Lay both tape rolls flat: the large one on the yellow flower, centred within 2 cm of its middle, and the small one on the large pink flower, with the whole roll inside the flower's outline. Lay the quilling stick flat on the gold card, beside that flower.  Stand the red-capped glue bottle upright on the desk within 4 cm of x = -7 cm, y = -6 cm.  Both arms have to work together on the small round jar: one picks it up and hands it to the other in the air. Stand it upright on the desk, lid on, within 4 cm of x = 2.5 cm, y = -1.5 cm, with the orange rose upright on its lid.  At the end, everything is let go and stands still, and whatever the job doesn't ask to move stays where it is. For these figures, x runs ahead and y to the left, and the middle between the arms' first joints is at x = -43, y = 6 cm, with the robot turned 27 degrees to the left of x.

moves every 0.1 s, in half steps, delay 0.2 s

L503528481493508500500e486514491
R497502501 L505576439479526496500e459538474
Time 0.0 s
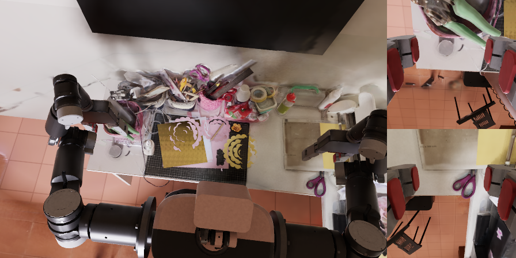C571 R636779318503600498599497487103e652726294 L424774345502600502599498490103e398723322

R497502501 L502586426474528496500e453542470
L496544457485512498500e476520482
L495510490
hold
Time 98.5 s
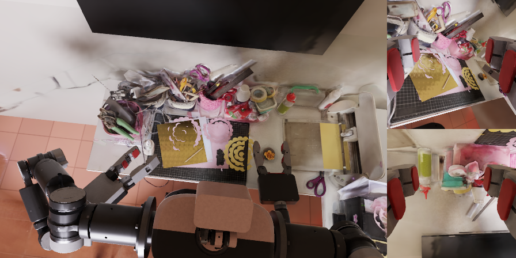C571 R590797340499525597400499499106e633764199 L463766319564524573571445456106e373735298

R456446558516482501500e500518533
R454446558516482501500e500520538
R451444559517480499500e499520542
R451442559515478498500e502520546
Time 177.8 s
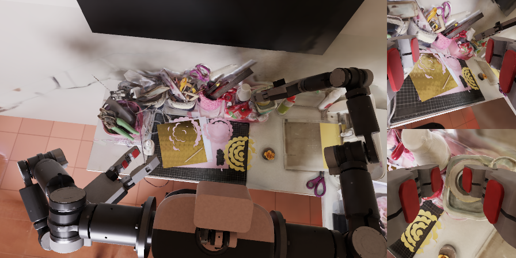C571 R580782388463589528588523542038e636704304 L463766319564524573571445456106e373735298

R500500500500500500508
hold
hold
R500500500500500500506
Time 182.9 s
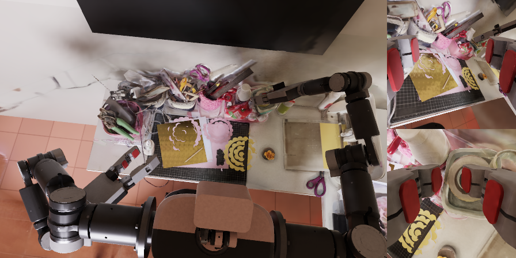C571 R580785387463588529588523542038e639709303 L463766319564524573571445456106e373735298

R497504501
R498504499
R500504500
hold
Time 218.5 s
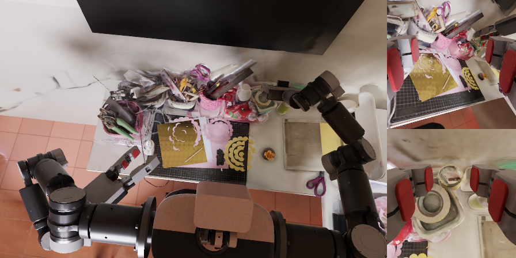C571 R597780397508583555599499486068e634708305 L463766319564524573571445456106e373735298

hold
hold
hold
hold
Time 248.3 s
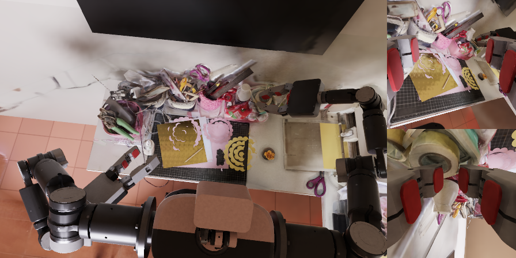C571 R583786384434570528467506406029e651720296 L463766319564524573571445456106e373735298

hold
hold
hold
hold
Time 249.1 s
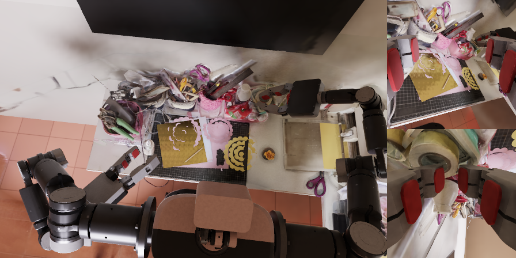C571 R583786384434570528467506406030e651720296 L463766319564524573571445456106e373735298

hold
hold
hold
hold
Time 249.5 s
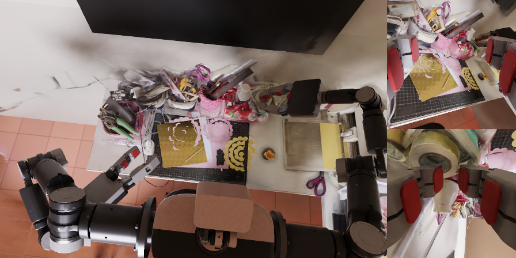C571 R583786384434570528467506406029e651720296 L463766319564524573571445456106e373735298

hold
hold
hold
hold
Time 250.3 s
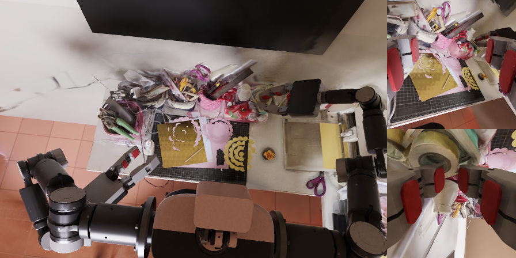C571 R583786384434570528467506406029e651720296 L463766319564524573571445456106e373735298

hold
hold
hold
hold
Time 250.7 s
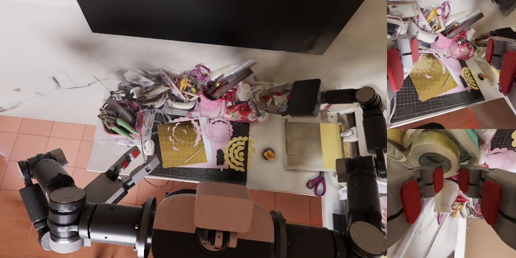C571 R583786384434570528467506406029e651720296 L463766319564524573571445456106e373735298

hold
hold
hold
hold
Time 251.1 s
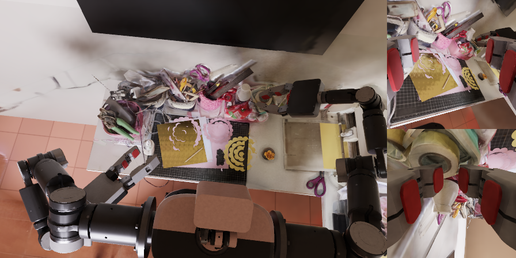C571 R583786384434570528467506406028e651720296 L463766319564524573571445456106e373735298

hold
hold
hold
hold
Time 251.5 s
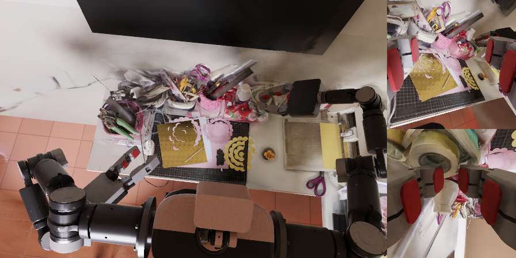C571 R583786384434570528467506406027e651720296 L463766319564524573571445456106e373735298

hold
hold
hold
hold
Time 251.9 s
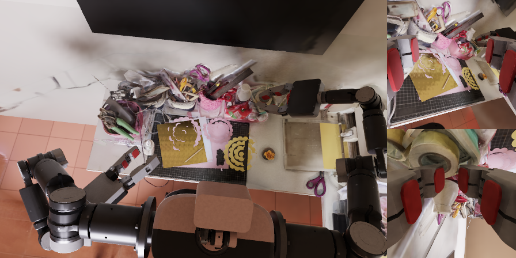C571 R583786384434570528467506406030e651720296 L463766319564524573571445456106e373735298

hold
hold
hold
hold
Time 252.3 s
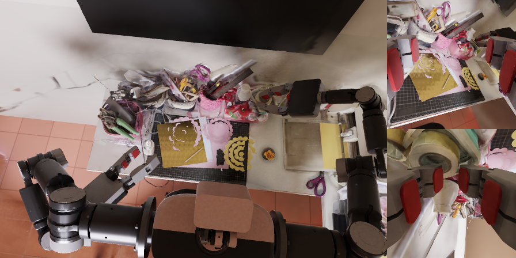C571 R583786384434570528467506406029e651720296 L463766319564524573571445456106e373735298

hold
hold
hold
hold
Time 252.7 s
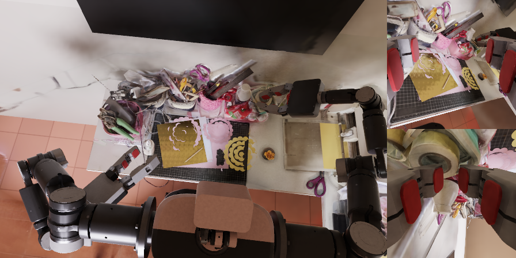C571 R583786384434570528467506406027e651720296 L463766319564524573571445456106e373735298

hold
hold
hold
hold
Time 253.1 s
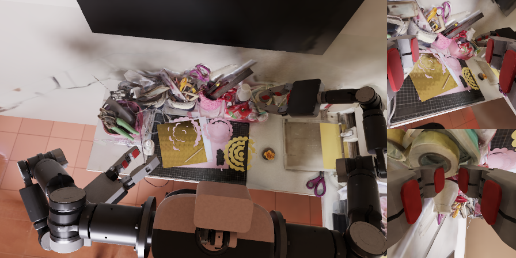C571 R583786384434570528467506406029e651720296 L463766319564524573571445456106e373735298

hold
hold
hold
hold
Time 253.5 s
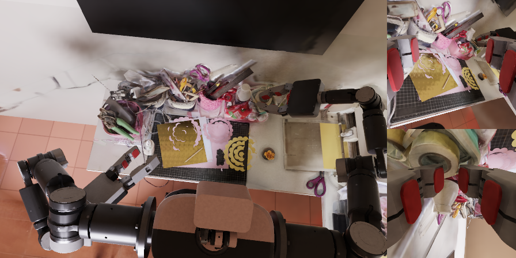C571 R583786384434570528467506406030e651720296 L463766319564524573571445456106e373735298

hold
hold
hold
hold
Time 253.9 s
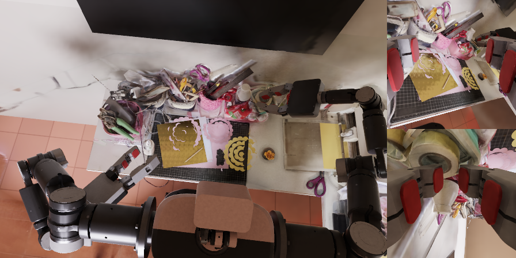C571 R583786384434570528467506406029e651720296 L463766319564524573571445456106e373735298

hold
hold
hold
hold
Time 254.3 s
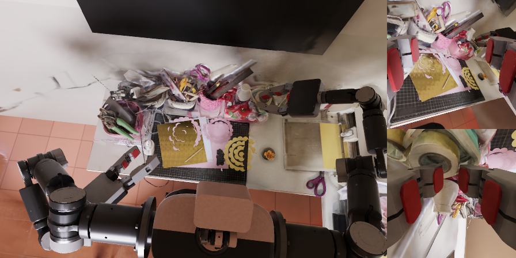C571 R583786384434570527467506406027e651720296 L463766319564524573571445456106e373735298

hold
hold
hold
hold
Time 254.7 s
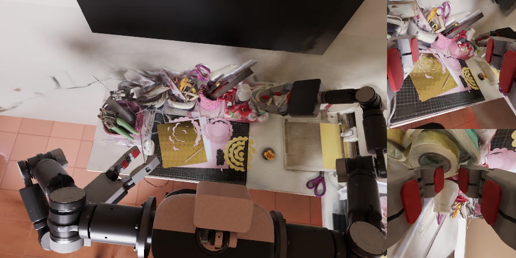C571 R583786384434570528467506406028e651720296 L463766319564524573571445456106e373735298

hold
hold
hold
hold
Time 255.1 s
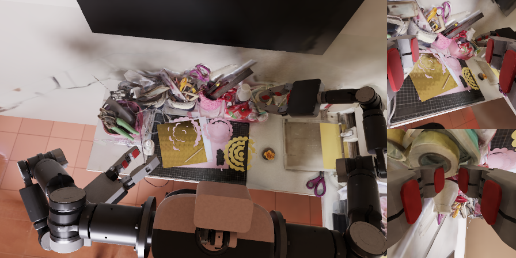C571 R583786384434570528467506406030e651720296 L463766319564524573571445456106e373735298

hold
hold
hold
hold
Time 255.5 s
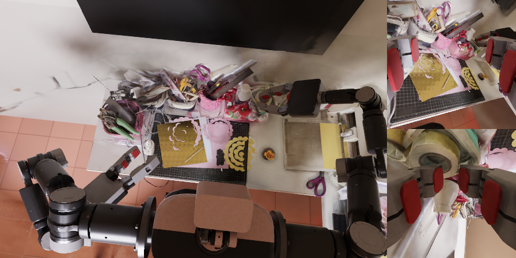C571 R583786384434570527467506406029e651720296 L463766319564524573571445456106e373735298

hold
hold
R502502501
R503502502
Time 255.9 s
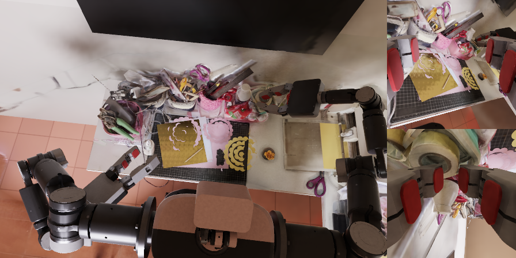C571 R583786384434570528467506406027e651719296 L463766319564524573571445456106e373735298

R503502502
R503504502
hold
R500502500
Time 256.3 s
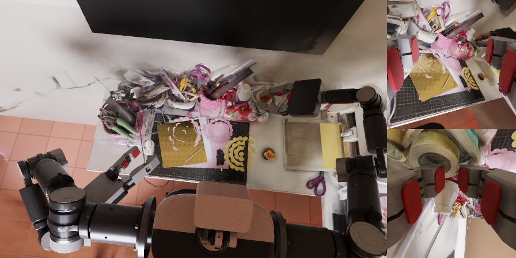C571 R584786384434570527467506406030e651719296 L463766319564524573571445456106e373735298

R500504500
hold
hold
hold
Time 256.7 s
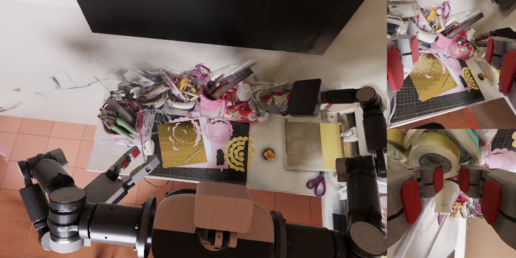C571 R583786384434570527467506406029e651719296 L463766319564524573571445456106e373735298

hold
hold
hold
hold
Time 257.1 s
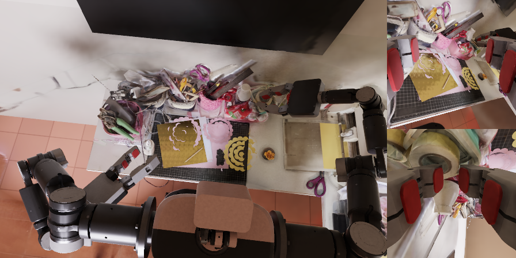C571 R583786384434570527467506406028e651719296 L463766319564524573571445456106e373735298

hold
hold
hold
hold
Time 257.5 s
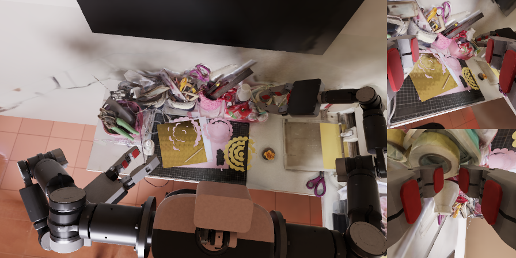C571 R583786384434570527467506406028e651719296 L463766319564524573571445456106e373735298

hold
hold
hold
hold
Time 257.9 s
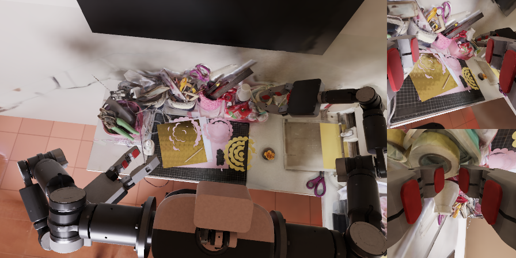C571 R583786384434570527467506406029e651719296 L463766319564524573571445456106e373735298

hold
hold
hold
hold
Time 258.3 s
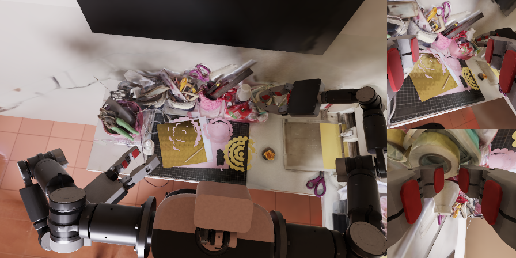C571 R583786384434570527467506406029e651719296 L463766319564524573571445456106e373735298

hold
hold
hold
hold
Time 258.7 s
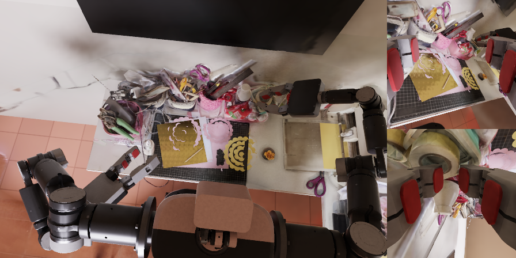C571 R583786384434570527467506406029e651719296 L463766319564524573571445456106e373735298

hold
hold
hold
hold
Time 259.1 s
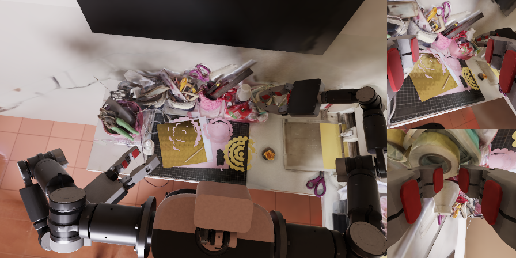C571 R583786384434570527467506406028e651719296 L463766319564524573571445456106e373735298

hold
hold
hold
hold
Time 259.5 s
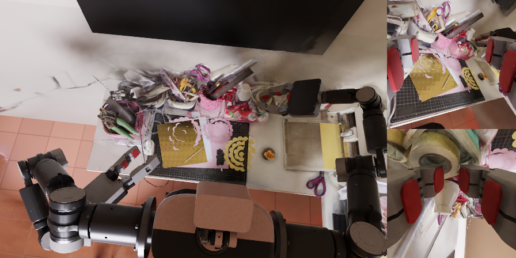C571 R583786384434570527467506406028e651719296 L463766319564524573571445456106e373735298

hold
hold
hold
hold
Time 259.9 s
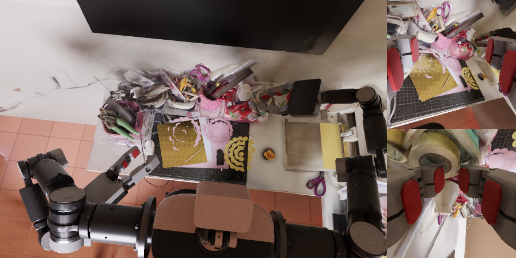C571 R583786384434570527467506406029e651719296 L463766319564524573571445456106e373735298

hold
hold
hold
hold
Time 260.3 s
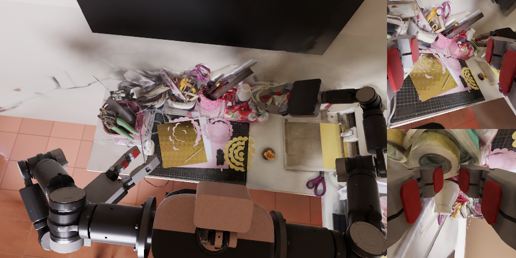C571 R583786384434570527467506406029e651719296 L463766319564524573571445456106e373735298

hold
hold
hold
hold
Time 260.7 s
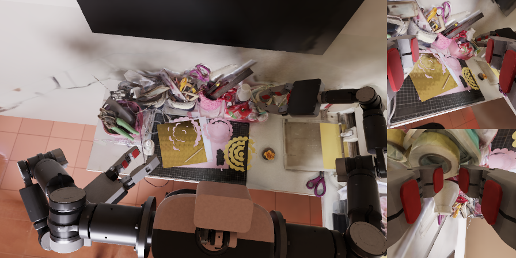C571 R583786384434570527467506406028e651719296 L463766319564524573571445456106e373735298

hold
hold
hold
hold
